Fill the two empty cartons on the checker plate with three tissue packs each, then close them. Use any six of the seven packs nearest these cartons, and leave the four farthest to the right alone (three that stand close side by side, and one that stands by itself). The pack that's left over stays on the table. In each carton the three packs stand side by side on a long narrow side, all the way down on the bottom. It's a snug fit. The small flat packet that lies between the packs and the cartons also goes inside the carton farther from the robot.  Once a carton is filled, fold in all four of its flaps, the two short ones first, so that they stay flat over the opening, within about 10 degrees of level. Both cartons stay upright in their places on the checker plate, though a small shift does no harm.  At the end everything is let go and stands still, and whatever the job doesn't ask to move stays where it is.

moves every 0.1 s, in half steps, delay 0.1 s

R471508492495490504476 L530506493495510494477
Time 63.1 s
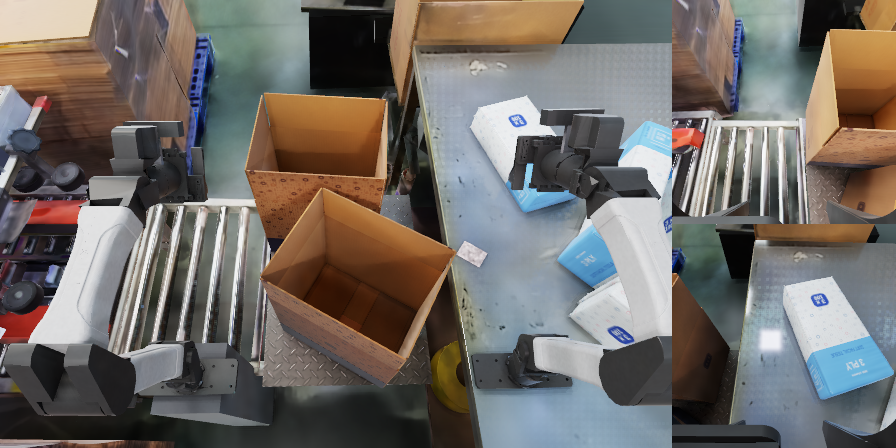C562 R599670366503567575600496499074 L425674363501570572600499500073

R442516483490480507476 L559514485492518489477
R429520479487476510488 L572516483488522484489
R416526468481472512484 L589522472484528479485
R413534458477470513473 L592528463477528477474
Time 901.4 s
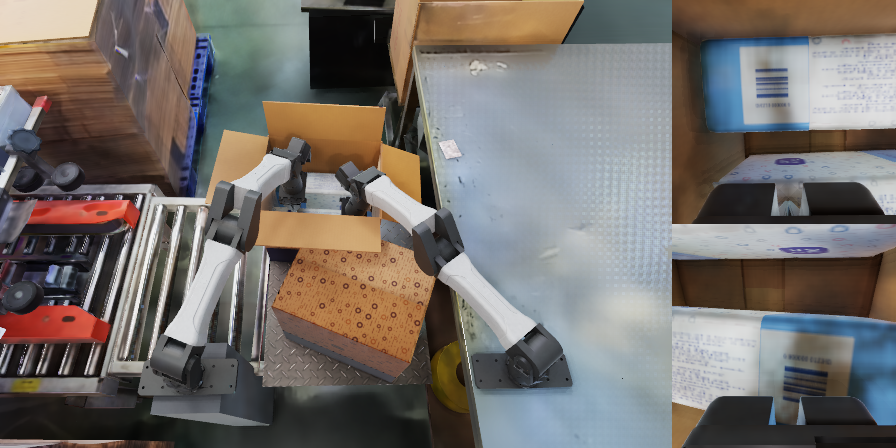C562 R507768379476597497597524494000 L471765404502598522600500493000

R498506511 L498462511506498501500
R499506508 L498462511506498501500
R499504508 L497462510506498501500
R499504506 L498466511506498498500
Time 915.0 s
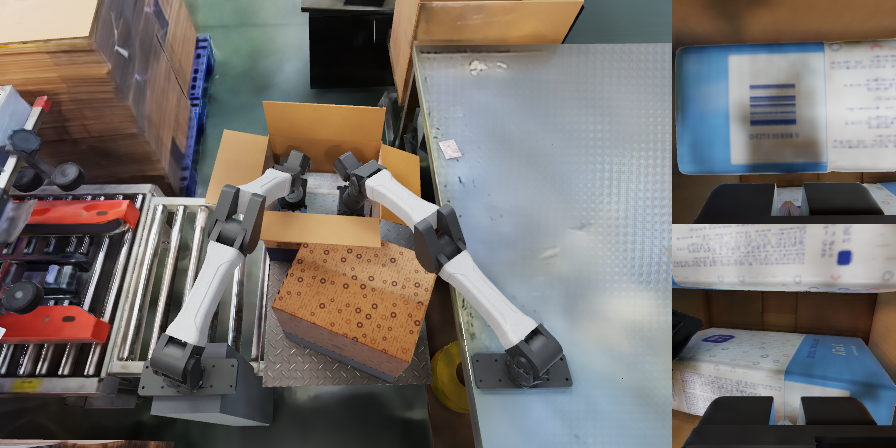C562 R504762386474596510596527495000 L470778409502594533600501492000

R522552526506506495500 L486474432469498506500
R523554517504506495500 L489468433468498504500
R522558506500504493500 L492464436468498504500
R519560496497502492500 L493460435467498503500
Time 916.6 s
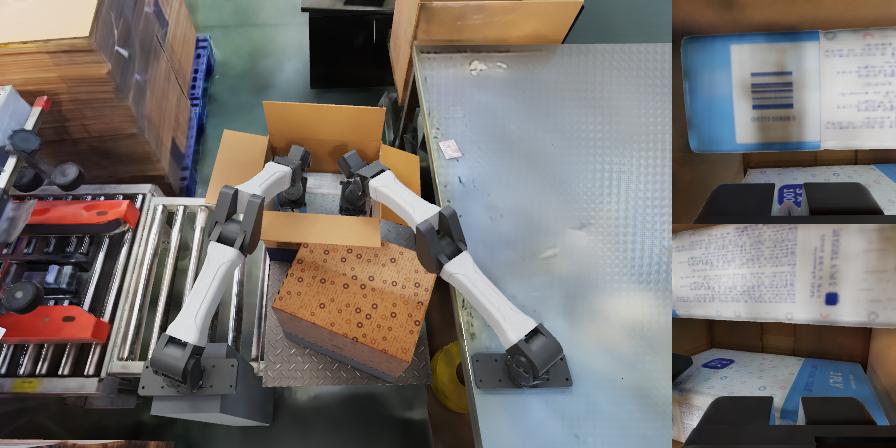C562 R505765393472594517595529494000 L471771408502596527600500491000

R515482394459490489500 L494430485496496501500
R514458402462492489500 L489416468493496500500
R510462414467492490500 L490414477496496501500
R503464428474492492500 L500404507506496498500
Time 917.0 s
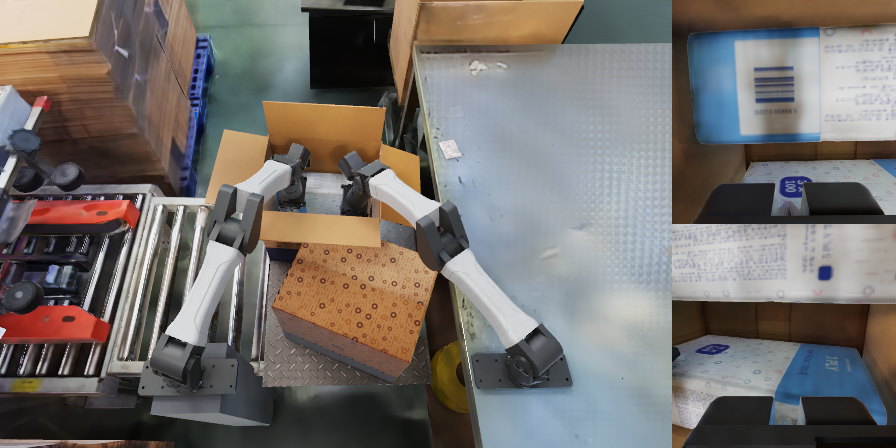C562 R507764387475596508596526492000 L469771403500598521600502491000

R498462444481492494500 L505410524509496496500
R495462451483494498500 L502424516508496497500
R488460464488494501500 L498434511505496496500
R487460472492494503500 L500434510505496496500
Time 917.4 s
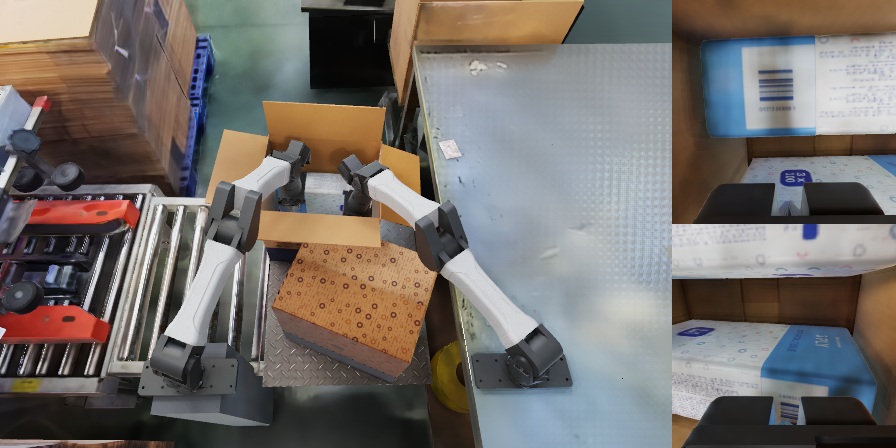C562 R509765382478598502597522492000 L470767404501597524600501491000

R486460478494494502500 L502438509505496496500
R484462489498496504500 L503448508
R486466505504498505500 L504470505
R491476514506500505500 L500494497
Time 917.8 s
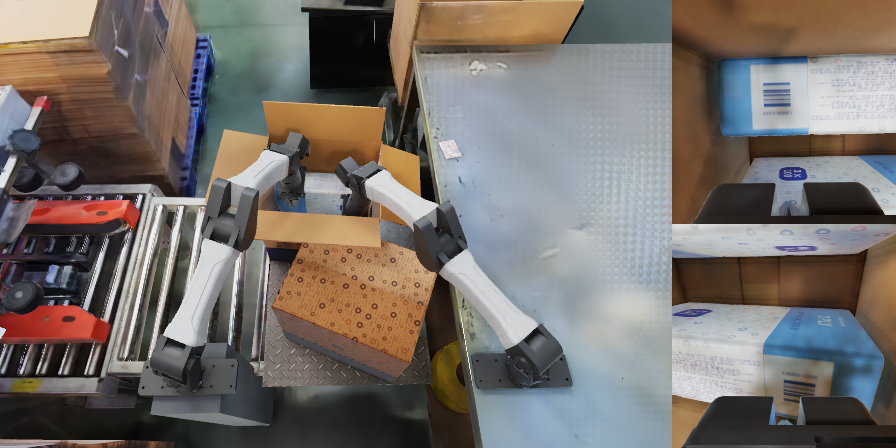C562 R507762377479598496597521493000 L471758407502596528600500492000

R496484515505500504500 L497510490
R500494513 L497512490
R503508508 L498512494
R505514504 L499510498
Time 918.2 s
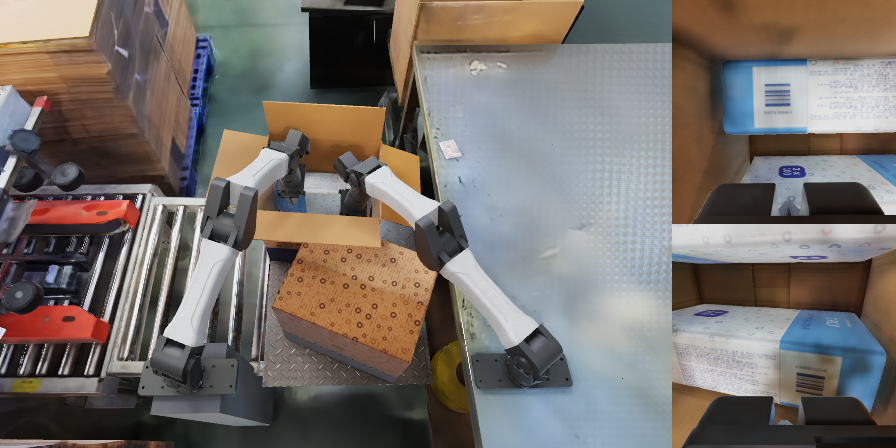C562 R506757379476597499597524494000 L470758406502596526600500493000

R509522496 L500508500
R508524494 L500508500
R507522492 L500508500
R507522492 L500508500
R507522492 L500508500
R507520492 L498508501
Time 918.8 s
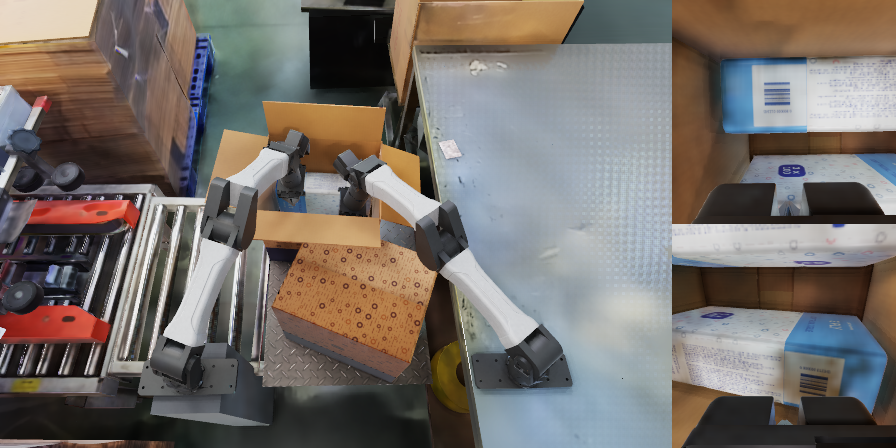C562 R506757380476597499597524494000 L470758406502597526600500493000

R506518495 L498508501
R505516496 L500508500
R503512498 L498508501
L498508501
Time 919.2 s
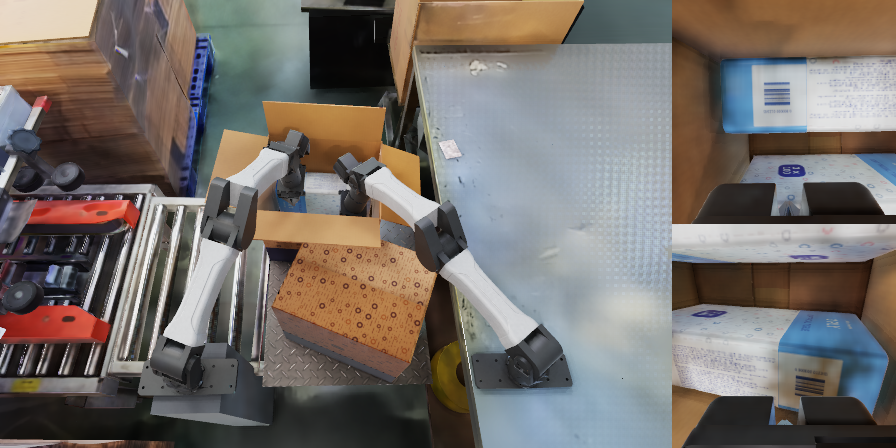C562 R506760379477597498597523494000 L470758406502597526600500493000

R498488504 L498506501
R496484508 L500506500
R498486507 L498504501
R498488504
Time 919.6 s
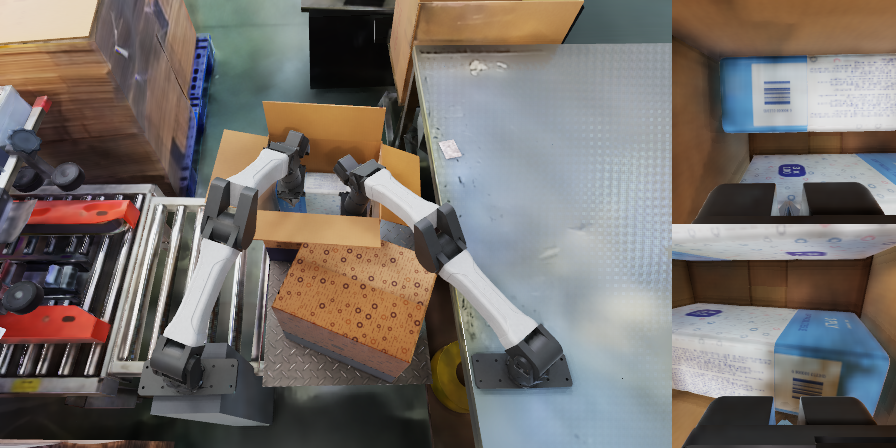C562 R507760379477597497597523494000 L470759406502597526600500493000

R500494503
hold
hold
hold
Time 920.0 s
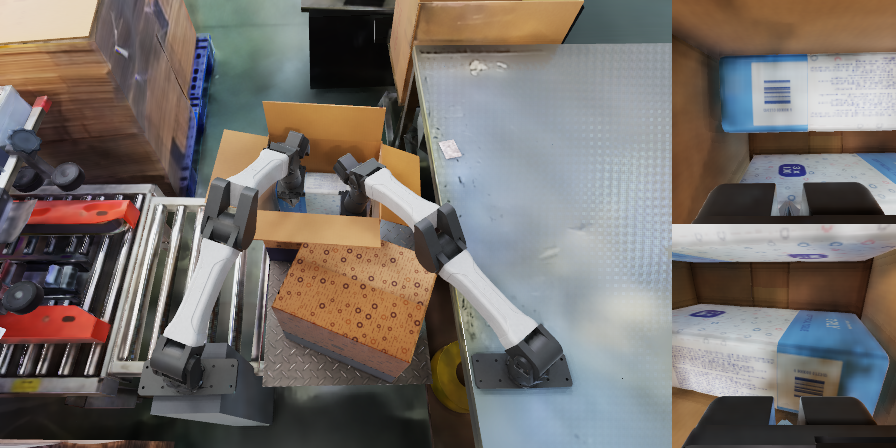C562 R506760379477597498597523494000 L470759405502597525600500493000

hold
hold
R502504499
hold
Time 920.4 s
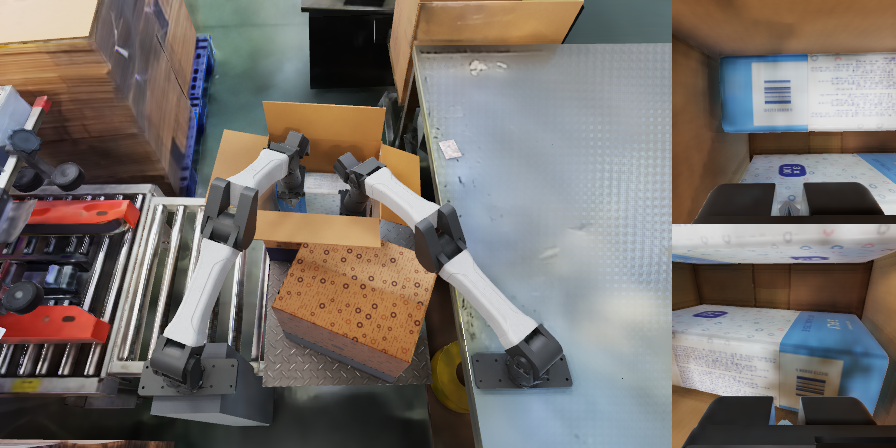C562 R506759379477597498597523494000 L470759405502597525600500493000

R502504499
R502504499
R502506499
R503506498
R500498497502502499500 L501512474491500502500
R499490498 L499524446480500503500
R496484501 L499524446480500503500
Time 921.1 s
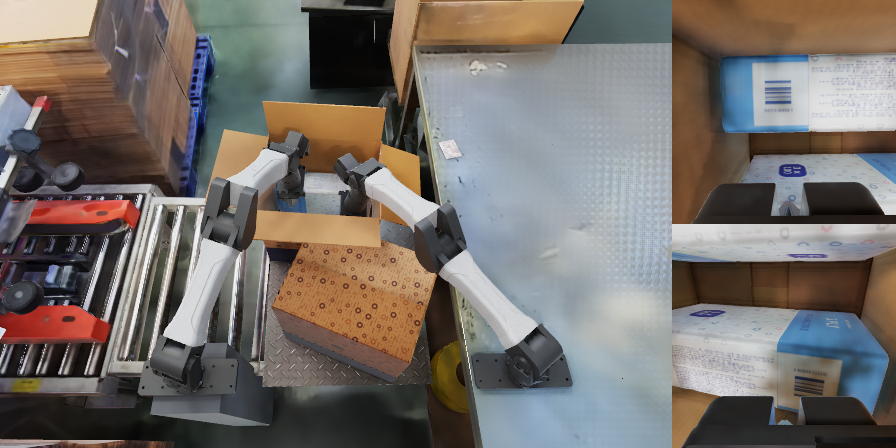C562 R508763377479598495598520493000 L470759405502597525600500493000

R483458518511500504500 L497530447480500503500
R481452522512500506500 L498536451482500503500
R481452522512500506500 L496548448481500504500
R481452522512500506500 L492560443479500506500
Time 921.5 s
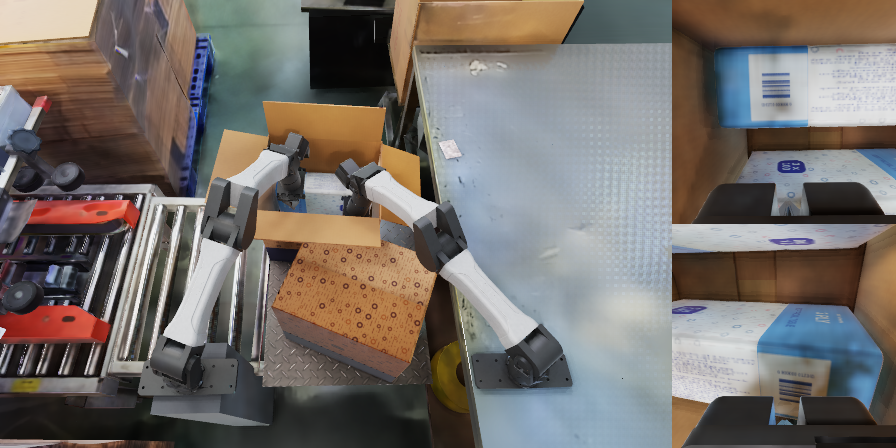C562 R509764377480598494598520492000 L470761404502597523600499493000

R481454522512500506500 L488566441479500509500
R481456522512500506500 L487566440479500509500
R483464518511500504500 L491544474492498506500
R488484511507500502500 L493538500504498505500
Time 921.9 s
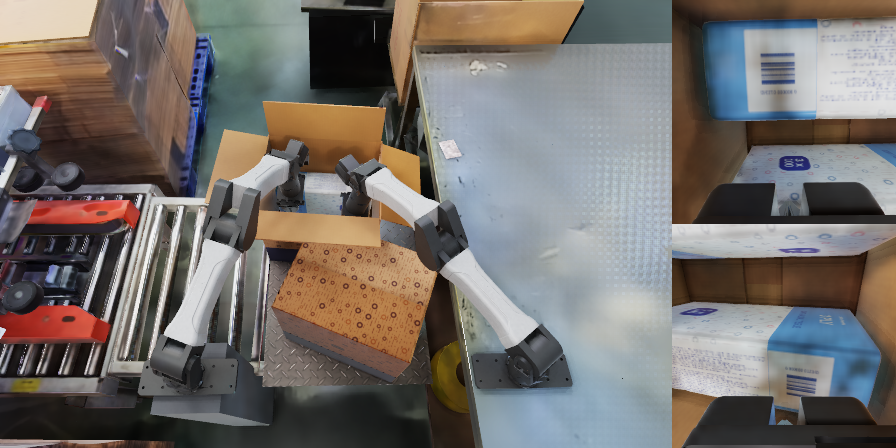C562 R507758379477597498597522493000 L469765401501598519600500493000

R494508502 L492540503504498505500
R496524495 L492542509506498505500
R498528494 L492546509506500505500
R498530494 L493550510506500505500
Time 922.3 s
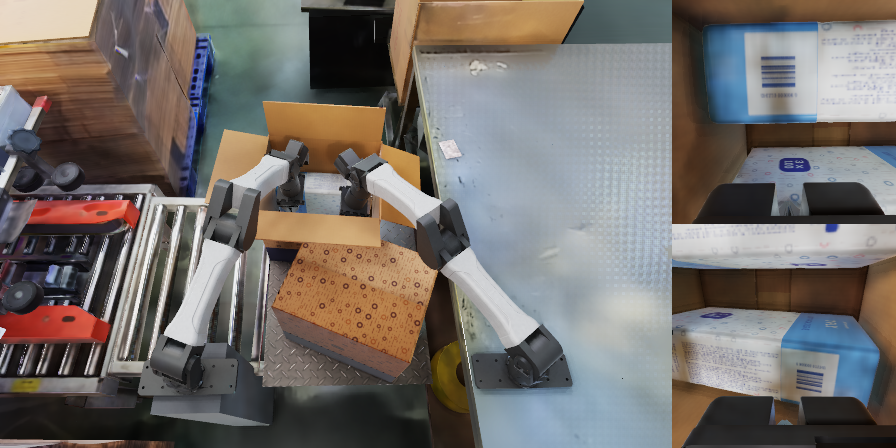C562 R506755381476597501597524494000 L469766402502598520600500493000

R498538491498500497500 L493552508505500506500
R498538494499500498500 L494556502502500506500
R498560491 L492554486498500507500
R500580490 L491554469490502507500
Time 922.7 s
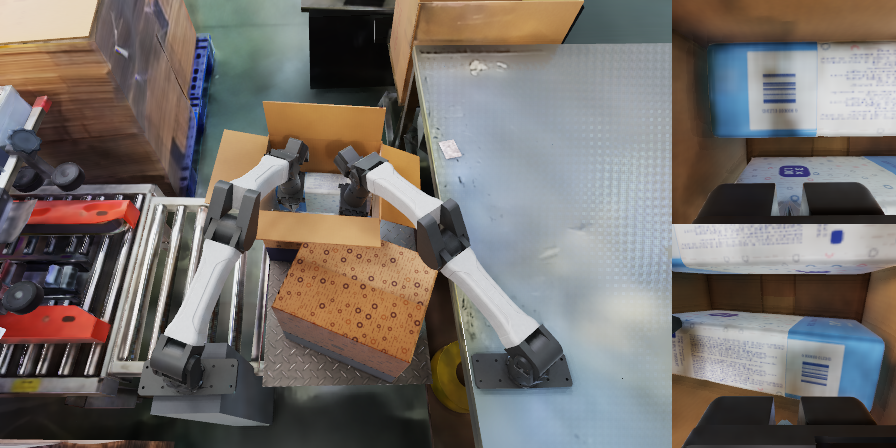C562 R505754382475597502597525494000 L470766405502597524600499493000

R502596489 L491554462489502508500
R505612484494500495500 L490554460488502507500
R511618474492500493500 L490554460489502508500
R514614469490500493500 L490554460489502508500
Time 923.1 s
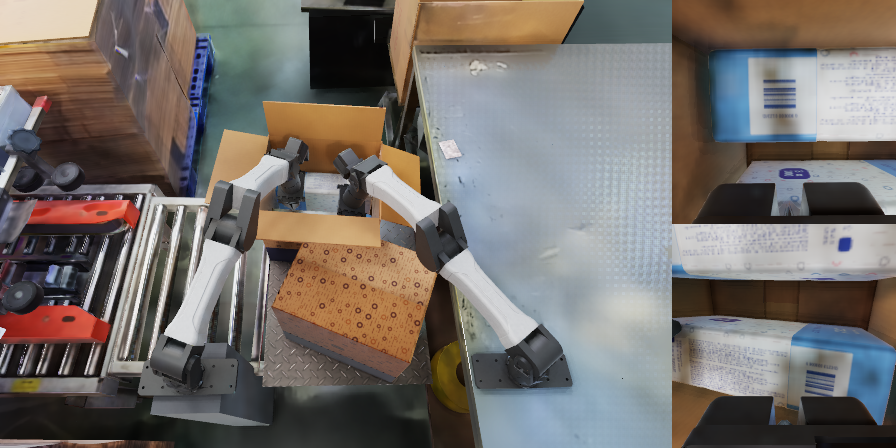C562 R505759383474596504596527494000 L470766406502597526600499494000

R512590473490500493500 L489552456486500508500
R512574473490500493500 L488552451483500508500
R512566476492500493500 L491542444480502507500
R511562479492500493500 L495518451483502508500
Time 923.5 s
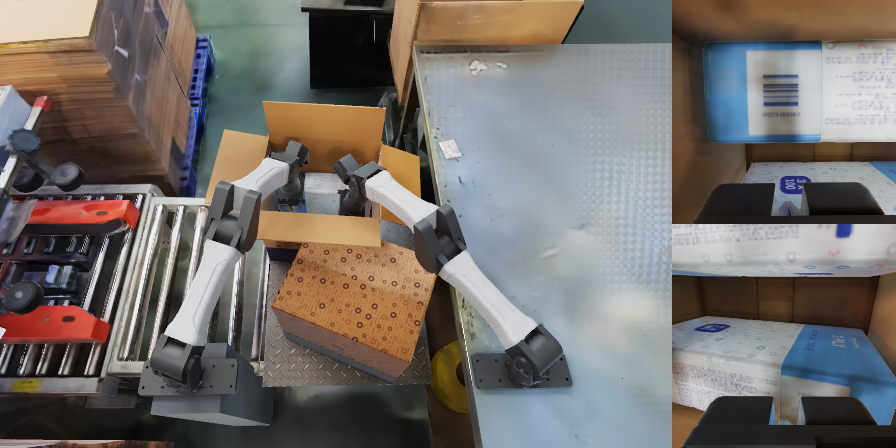C562 R505763382474597503596526494000 L469771404501597523600500494000

R511560482494500495500 L503486470491502504500
R511560484495502494500 L504470482494500502500
R511560484495502494500 L503458490498500501500
R511560484495502494500 L505450496
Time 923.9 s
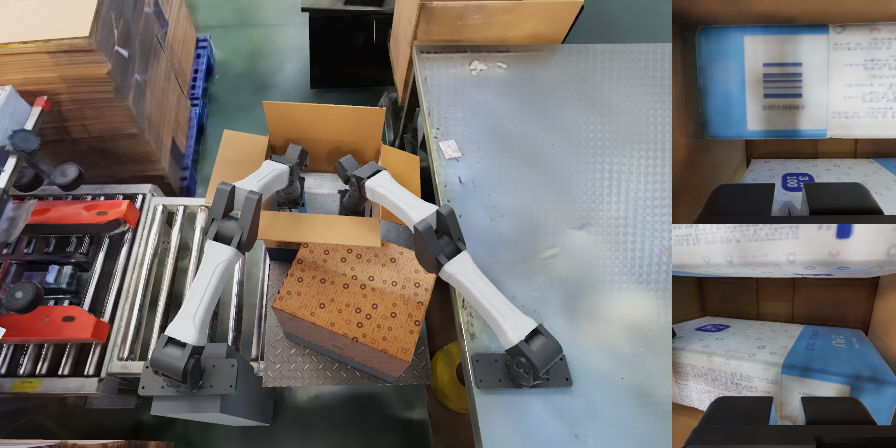C562 R505763383474597504596526494000 L469771404501597523600500494000

R511560484494502495500 L507442500501500502500
R511560482494502495500 L510436503503502500500
R513558480492502493500 L509434506
R514560479492500493500 L510428507506500501500
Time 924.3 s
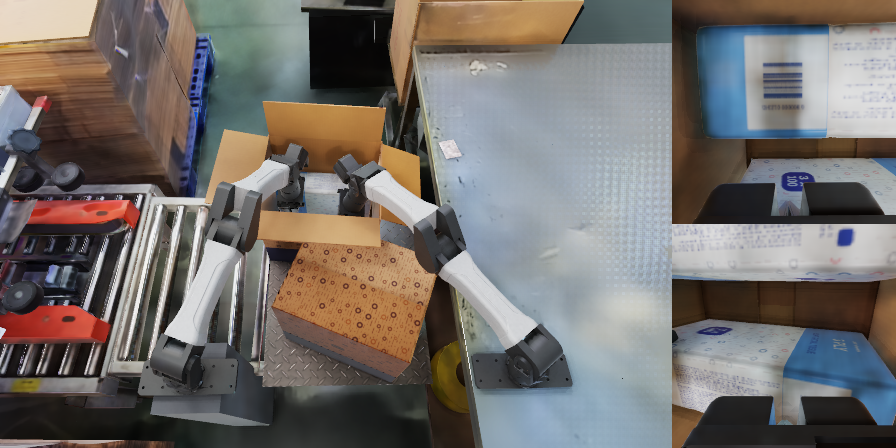C562 R505764383474596505596526494000 L469771404501597523600500494000

R513552480492500493500 L510422507
R511548482494500495500 L510418507506502501500
R511542482494500495500 L509420508
R511538482494500495500 L508428504
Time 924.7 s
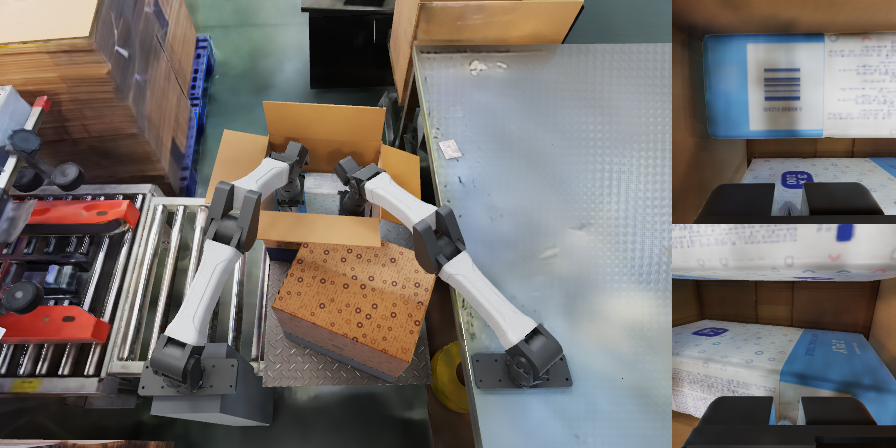C562 R505765383474596505596526494000 L469768405501597524600500494000

R511538482494500495500 L507436502
R511538482494500495500 L508438504
R511536482494500495500 L508438507
R511536482494500495500 L509438508
